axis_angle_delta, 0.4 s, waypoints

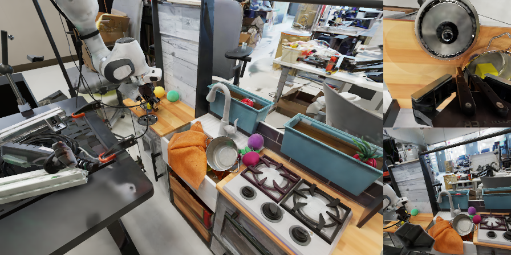R 602 206 135, 26 3 -97, -10 99 0, 10. Camera 238 -545 633, 50 63 -60, 79 -62 1

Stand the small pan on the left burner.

position: -0.3 -3.1 5.9; gripper: 0.0
